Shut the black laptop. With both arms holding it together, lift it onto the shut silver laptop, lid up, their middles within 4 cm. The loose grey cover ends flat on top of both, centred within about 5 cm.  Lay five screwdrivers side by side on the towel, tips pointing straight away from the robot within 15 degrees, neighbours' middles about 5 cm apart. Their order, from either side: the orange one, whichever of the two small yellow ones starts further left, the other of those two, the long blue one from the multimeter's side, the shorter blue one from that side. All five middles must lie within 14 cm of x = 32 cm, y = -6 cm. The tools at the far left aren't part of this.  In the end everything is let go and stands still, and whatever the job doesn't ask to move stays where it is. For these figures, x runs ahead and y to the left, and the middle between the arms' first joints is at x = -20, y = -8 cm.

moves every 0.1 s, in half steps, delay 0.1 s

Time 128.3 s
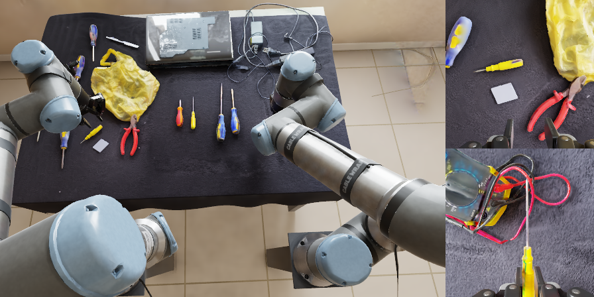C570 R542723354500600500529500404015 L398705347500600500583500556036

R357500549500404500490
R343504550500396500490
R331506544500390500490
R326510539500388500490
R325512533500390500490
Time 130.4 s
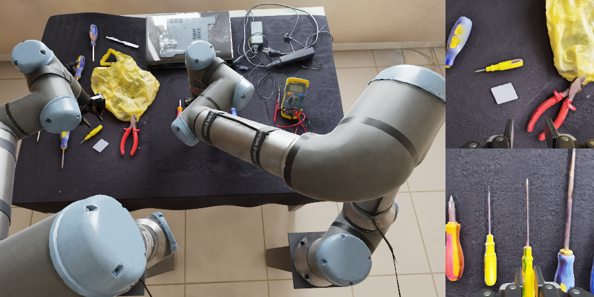C570 R484728365500600500600500503015 L398705347500600500583500556036

R502548498
R502550498
R502542498
R502536498
R502530498
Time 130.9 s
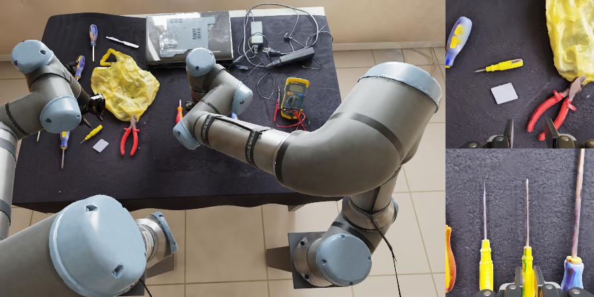C570 R484734365500600500600500503015 L398705347500600500583500556036

R502524500
R502520500
R502514500500500500514
R502510498500500500512
R502506498498500500512
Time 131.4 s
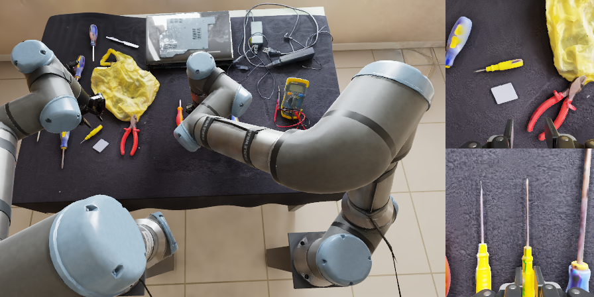C570 R484738365500600500600500503015 L398705347500600500583500556036

R504504498498502500512
R504502498498502498510
R504502500
R502488500
R502476500
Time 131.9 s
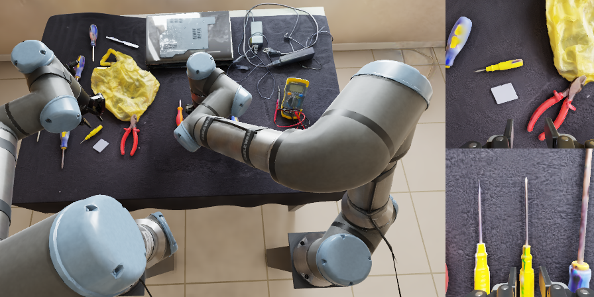C570 R484738365500600499600500503027 L398705347500600500583500556036

R502464502
R500456502
R500452502
R500450502
R500448502
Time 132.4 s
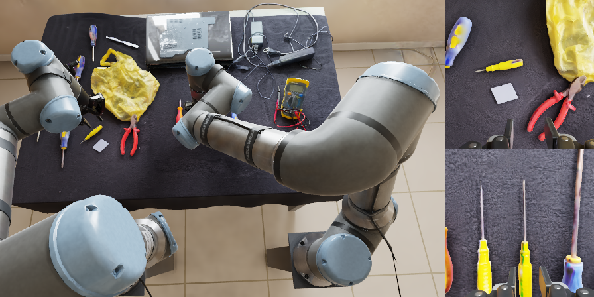C570 R484733365501600499600499503028 L398705347500600500583500556036

R500450502
R500460502
R500472500
R500482500
R500490500
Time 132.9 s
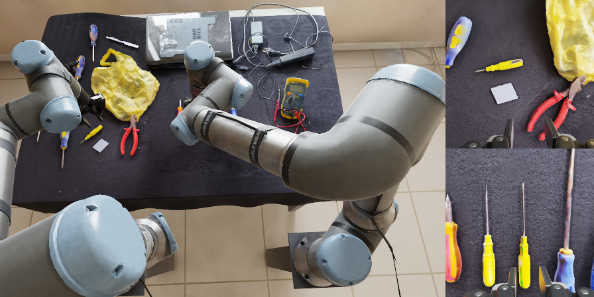C570 R484728365501600499600499502028 L398705347500600500583500556036

R498494502
R498496502
R498496502
hold
hold
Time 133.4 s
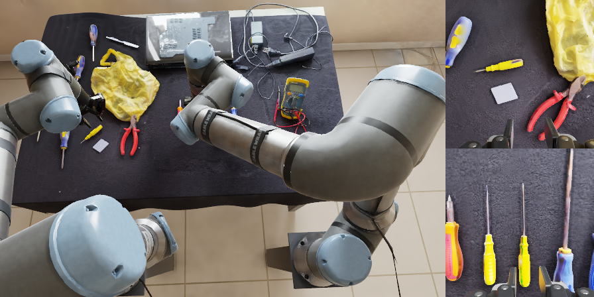C570 R484727365501600499600499502028 L398705347500600500583500556036

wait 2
R520490500500502500500
R574464505500510500500
R651428504500522500500
R734396496500534500500
R706410493500530500500
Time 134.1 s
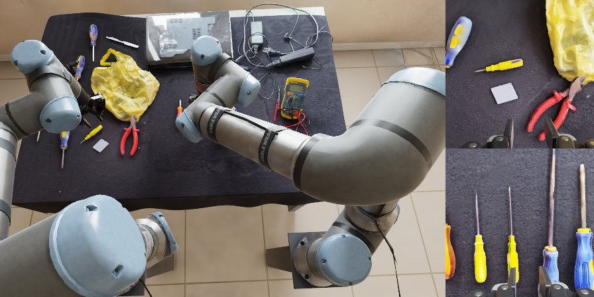C570 R491722366500600500600500499028 L398705347500600500583500556036

R751398472500536500500
R689426472500528500500
R722420450500534500500
R736422428500538500500
R691440436500530500500
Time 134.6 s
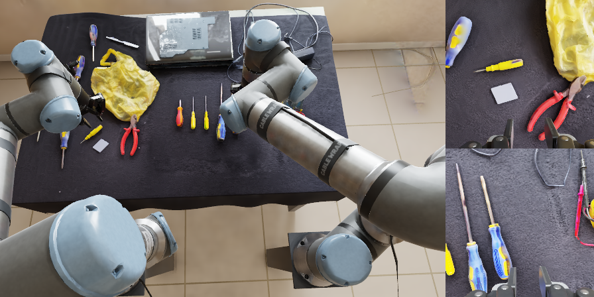C570 R524708363500600500598500482028 L398705347500600500583500556036

R684446428500530500500
R643462437498524500500
R601476452498516500500
R564486467498510500500
R535494480
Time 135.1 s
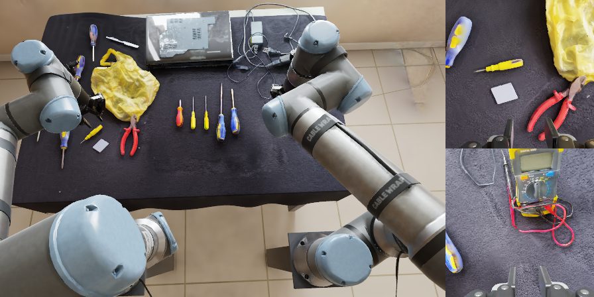C570 R550700354500600500595500468028 L398705347500600500583500556036

R517500490
R509502493
R504502497
hold
hold
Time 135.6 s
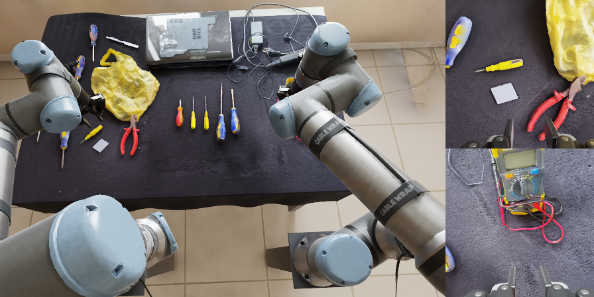C570 R553699352500600500594500466028 L398705347500600500583500556036

hold
hold
hold
hold
hold
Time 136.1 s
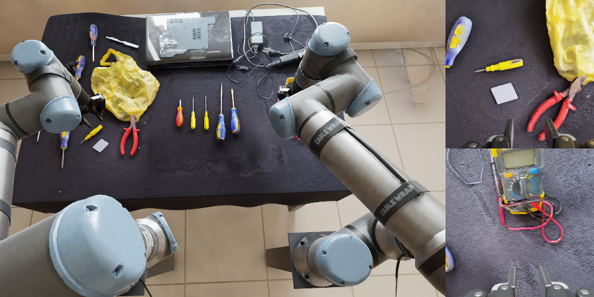C570 R553700352500600499594500466028 L398705347500600500583500556036

hold
hold
hold
hold
hold
